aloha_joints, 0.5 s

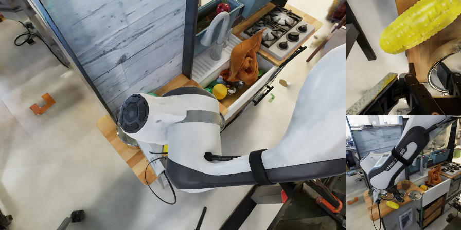R joints 19 81 14 -53 -38 113 143, 628 236 22, -9 -42 -90, 99 -16 -2, 38. Camera 508 423 616, 33 -30 -90, -67 -74 0
[0.328, 1.421, 0.248, -0.926, -0.662, 1.966, 2.504, 0.43]

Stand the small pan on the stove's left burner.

[0.330, 1.423, 0.246, -0.929, -0.686, 1.982, 2.511, 0.00]
